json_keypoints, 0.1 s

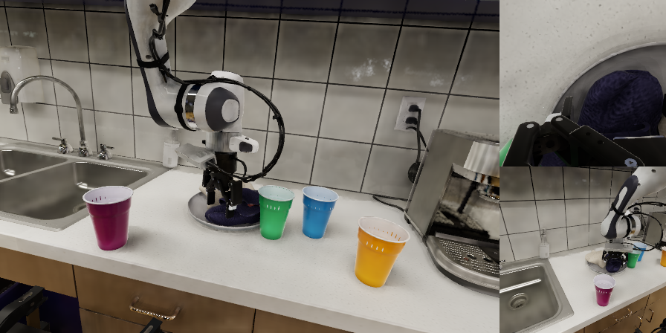R 552 -99 165, -3 -1 -100, 63 78 -3, 87. Camera -15 -265 476, 94 16 -29, 20 -98 9
{"arm": {"points": [555.6, -97.3, 285.1, 518.7, -140.5, 166.6, 585.7, -57.5, 163.6]}}

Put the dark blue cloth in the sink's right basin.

{"arm": {"points": [555.7, -93.7, 273.1, 521.5, -134.6, 153.0, 589.4, -52.1, 153.1]}}
